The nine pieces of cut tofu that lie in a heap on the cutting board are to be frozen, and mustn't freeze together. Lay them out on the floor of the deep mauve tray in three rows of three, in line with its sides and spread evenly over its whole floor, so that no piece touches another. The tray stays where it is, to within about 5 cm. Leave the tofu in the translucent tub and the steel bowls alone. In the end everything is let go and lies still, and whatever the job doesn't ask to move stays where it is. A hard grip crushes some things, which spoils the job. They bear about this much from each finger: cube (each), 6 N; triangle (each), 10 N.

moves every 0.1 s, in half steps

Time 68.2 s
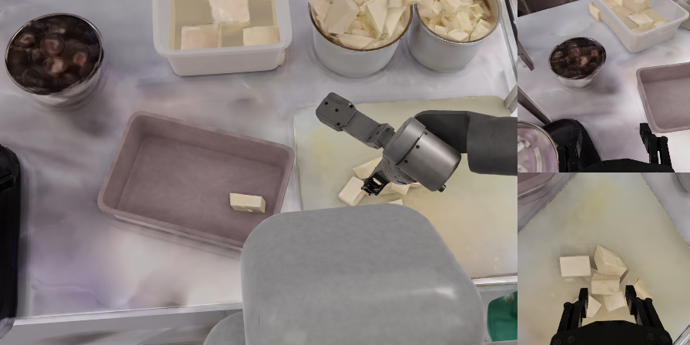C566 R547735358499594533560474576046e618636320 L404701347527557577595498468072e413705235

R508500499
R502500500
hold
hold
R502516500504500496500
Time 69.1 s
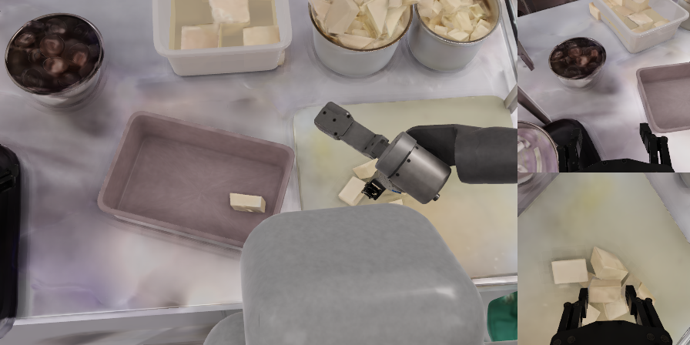C566 R548741359503593537560469574046e615638323 L404701347527557577595498468072e413705235

R506524501
R504514500500500500495
R502506498500500500495
R500502498498500500495
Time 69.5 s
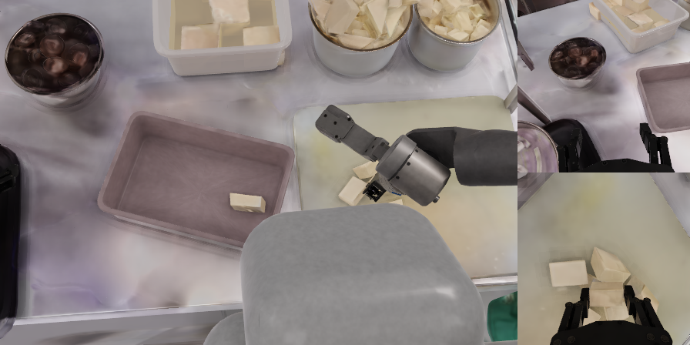C566 R549743359503593537560469574042e615640323 L404701347527557577595498468072e413705235

R500502498498500500495
R500502500500500500495
R500500500500500500495
R500500498500500500495
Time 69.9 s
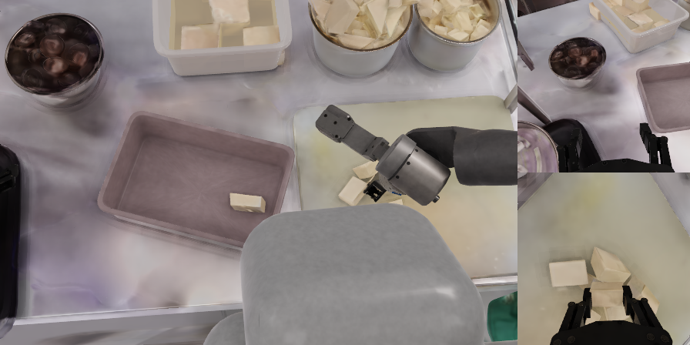C566 R549743359503593537560469574036e615640323 L404701347527557577595498468072e413705235

R500500498500500500495
R500500500500500500495
R500500500500500500495
R500500500500500500495
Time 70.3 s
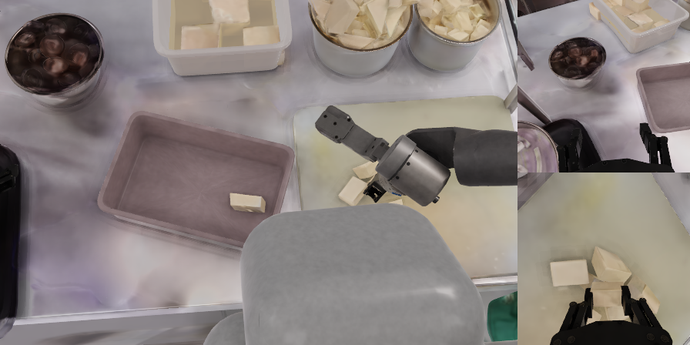C566 R549743359503593537560469574033e615640323 L404701347527557577595498468072e413705235

R500490500500500500509
R500478500
R500456504
R500440504e516480481
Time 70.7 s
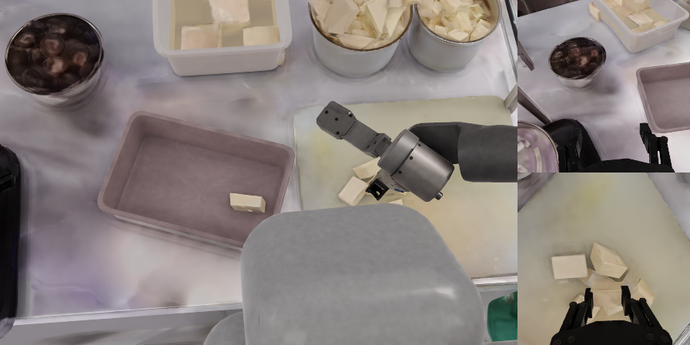C566 R549738358503593536560469574033e616637322 L404701347527557577595498468072e413705235

R497458506e513490487
R497484506
hold
hold
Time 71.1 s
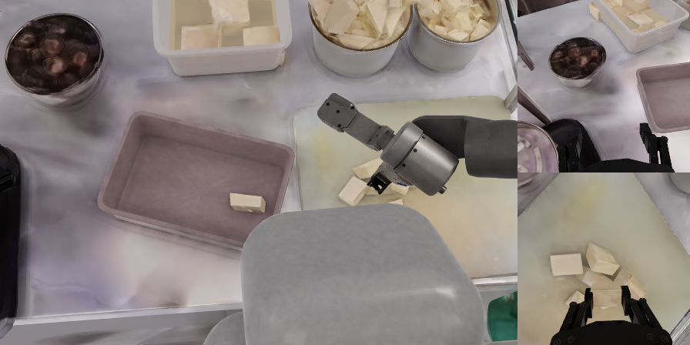C566 R549734359503593537560469574033e618636320 L404701347527557577595498468072e413705235

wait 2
R498488500496486500500
R498480500492470497500
R500472504490468497500
R498470502490468497500
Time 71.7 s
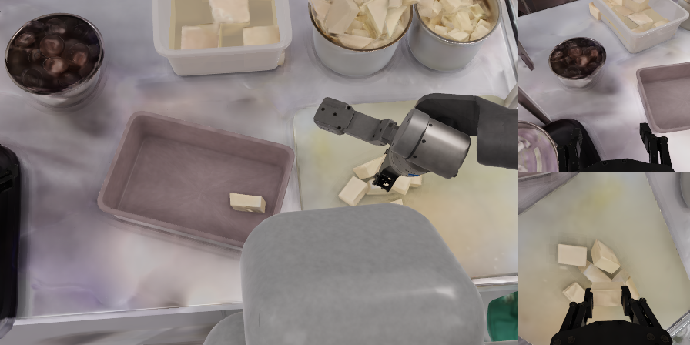C566 R548730359498595531542473587033e620636318 L404701347527557577595498468072e413705235

R487470505492468497500e493468493
R478474504490470497500e476452504
R469476509493468493500
R461484508493466493500
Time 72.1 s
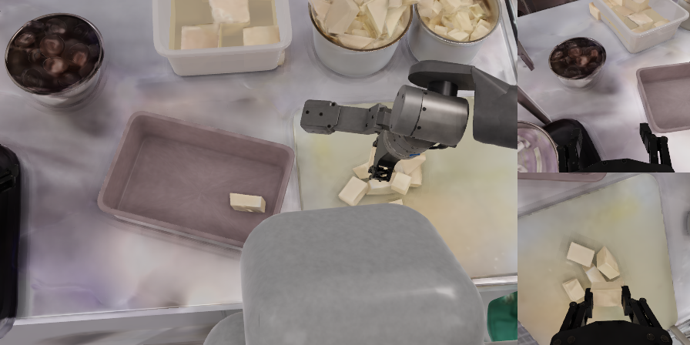C566 R543725359494597523518479596033e615629319 L404701347527557577595498468072e413705235

R453490505493466493500
R453494507495466491500e422440518
R451498507495464491500e416444516
R457496510495466487500
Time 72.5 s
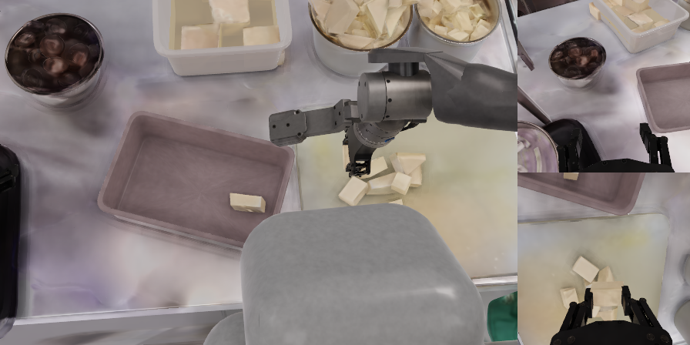C566 R533724359494599516492484598033e601619323 L404701347527557577595498468072e413705235

R453500509495466489500
R451500509497464490500
R453502505497466490500
R451500505497466490500e442506516
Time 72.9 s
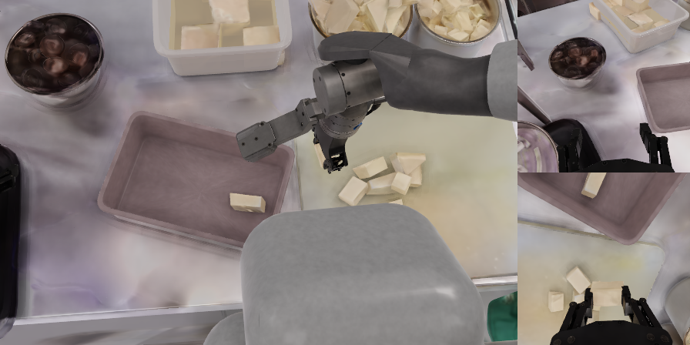C566 R523724361498599512465488593033e586616325 L404701347527557577595498468072e413705235

R451500507497464490500e446512517
R445504503497464492500
R447504503499464490500
R447504503499464488500
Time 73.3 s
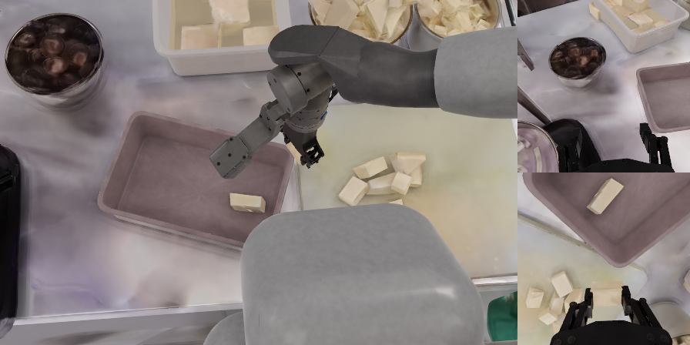C566 R512724362502599511441493580033e574618328 L404701347527557577595498468072e413705235

R449508505499464488500e446528515
R451512505499464490500e454536516
R450524497499466492500
R456530500501464490500
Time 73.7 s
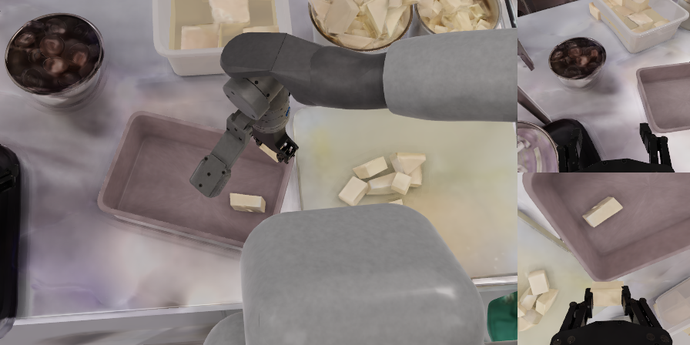C566 R503727363507599513421498562033e564623330 L404701347527557577595498468072e413705235

R466540499501462488500
R474546501503464488500e467546513
R482550498503464488500e478550516
R483554490499464492500
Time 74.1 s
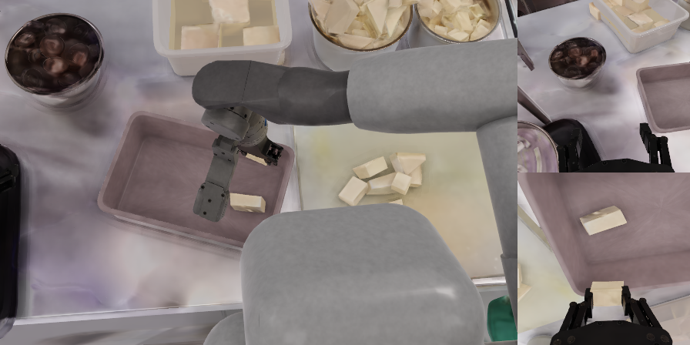C566 R498735364511598518407503538033e557630331 L404701347527557577595498468072e413705235

R489556493501466492500
R494556497505468490500
R499554494503482494500e500554516
R499550490e508556517
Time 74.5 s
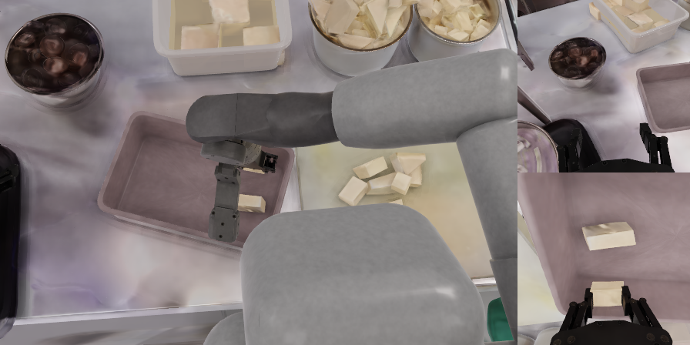C566 R497746364512597523402507521033e554638333 L404701347527557577595498468072e413705235

R501542492
R500532496
R500520498
R498518498e507530507
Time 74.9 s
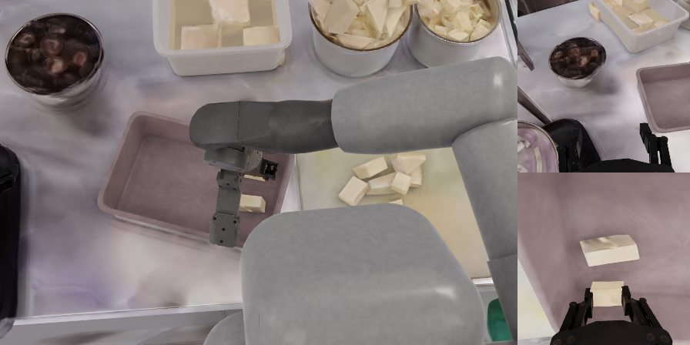C566 R497751364512597523402507521033e554643334 L404701347527557577595498468072e413705235

R498518498e509534507
R499520494
R500516498
R500514500
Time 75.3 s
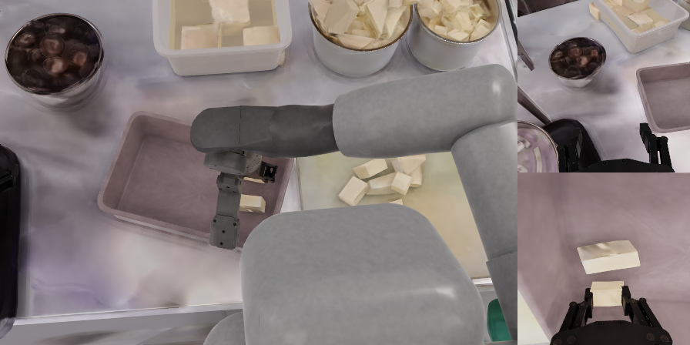C566 R497754364512597522403507522033e556648335 L404701347527557577595498468072e413705235

R500516498
R500512498e506522503
R500506498500500500514e510522503
R499506494498502502509
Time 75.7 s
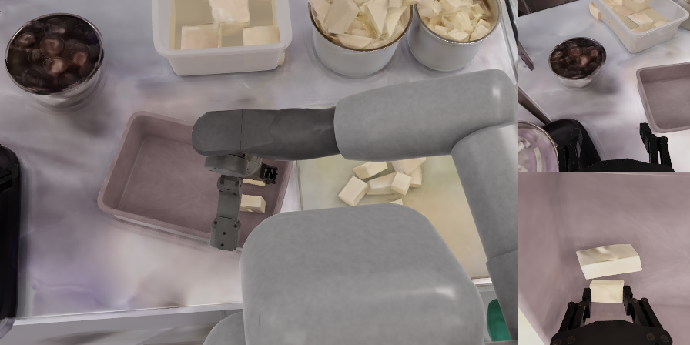C566 R497755364512597523403507521040e556650335 L404701347527557577595498468072e413705235

R498504496
hold
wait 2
R500486500
R500468500
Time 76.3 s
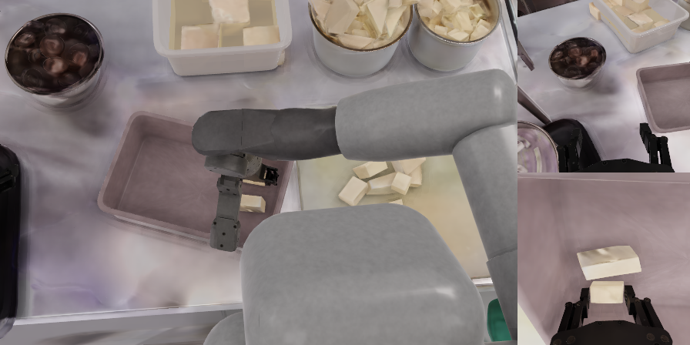C566 R497754363511597522403507522043e557649336 L404701347527557577595498468072e413705235

R502448502
R504436502
R522422500500500502500
R540414498498500502500
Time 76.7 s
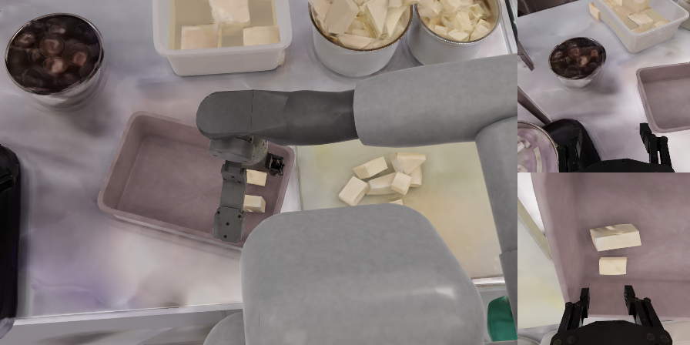C566 R500741362511597521403506522043e564642336 L404701347527557577595498468072e413705235

R558440500495502506495
R565468496493504509495
R571482493491506509495
R569490493489506511500
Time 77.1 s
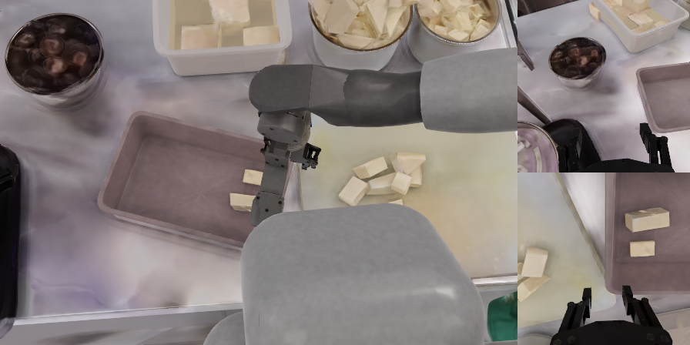C566 R513734361506599515403502525038e580636335 L404701347527557577595498468072e413705235

R569498493488506515500e582478482
R573504493486508515500e581480478
R548500501493506505500
R546500499493506507500
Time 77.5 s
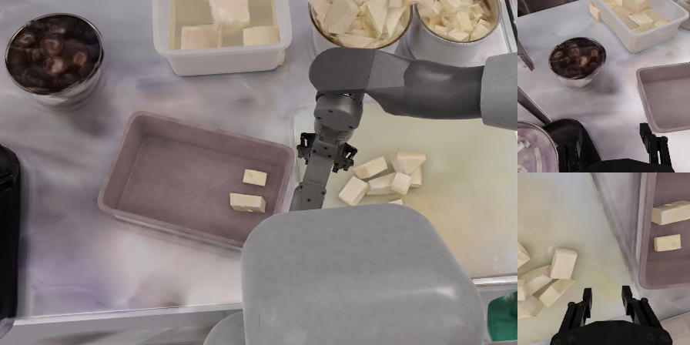C566 R525735360498600507404496529037e595634331 L404701347527557577595498468072e413705235

R559502492488504515500
R575504493486508517500
R545502496493506509500
R543502496493504509500
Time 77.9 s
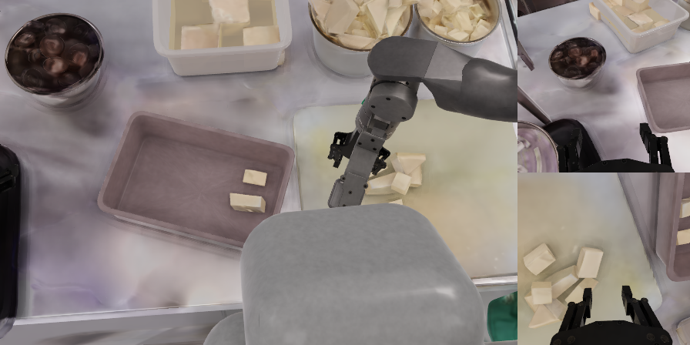C566 R536735359488599500406489533037e609636326 L404701347527557577595498468072e413705235

R557502494489504513500
R571504497489508513500
R540502498495504510500
R532502497495502508500
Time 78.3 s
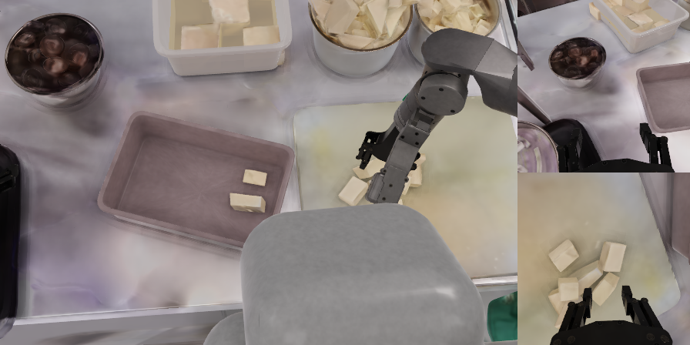C566 R546736358480598494408484536037e619638320 L404701347527557577595498468072e413705235

R533500495493502509500
R536502500493504509500
R528502497495504508500
R516502498
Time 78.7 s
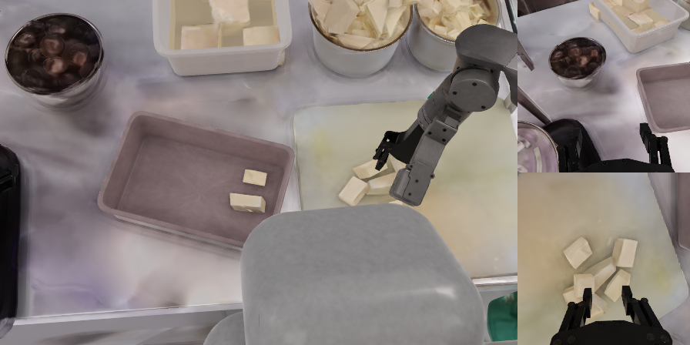C566 R552736357475596491410480539037e624639316 L404701347527557577595498468072e413705235

R512502497498500502500
R514502497498500502500
R516502500498502502500
R514502499
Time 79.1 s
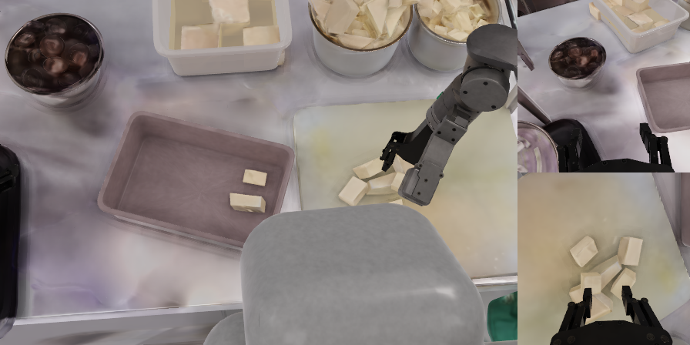C566 R555736357473596490410479539037e626640314 L404701347527557577595498468072e413705235

R514502499498500502500e513512489
R514502497e513512489
R510502499500502504500
R504500498
